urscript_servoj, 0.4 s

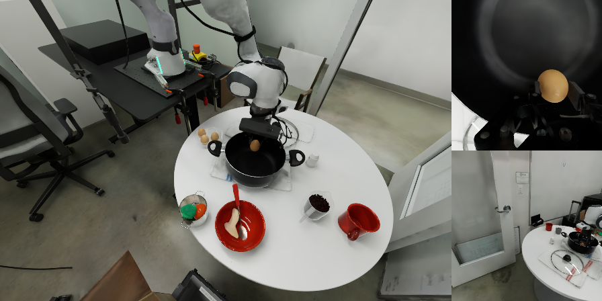R joints -22 52 13 -112 -28 160 -94, 559 -57 86, -2 0 -100, -96 -29 2, 39. Camera 775 -556 631, -40 53 -75, 79 61 1
servoj([-0.3831, 0.9118, 0.2258, -1.9556, -0.4887, 2.7929, -1.6374])
rq_move(138)

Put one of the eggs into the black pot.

servoj([-0.3560, 0.9969, 0.2000, -1.8829, -0.4912, 2.8330, -1.6214])
rq_move(255)
